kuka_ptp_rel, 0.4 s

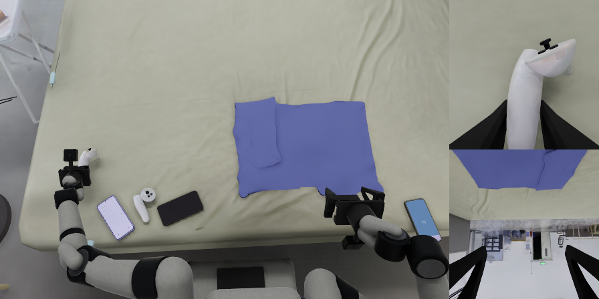R joints 48 73 124 -140 12 -68 -75, 277 -258 380, 78 -1 -63, 2 100 0, 89. L joints -26 58 -22 -54 48 16 -22, 511 588 49, 70 9 -71, 3 -99 -11, 35. Camera 46 46 1167, 42 0 -91, -4 -100 -2

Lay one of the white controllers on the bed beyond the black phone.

R: PTP_REL {A1 1.56, A2 -1.66, A3 -6.46, A4 3.05, A5 6.38, A6 4.18, A7 -14.78}
R: GRIP(89.1)
L: PTP_REL {A1 1.28, A2 6.53, A3 -6.49, A4 -12.91, A5 5.70, A6 -0.92, A7 3.58}
L: GRIP(10.1)
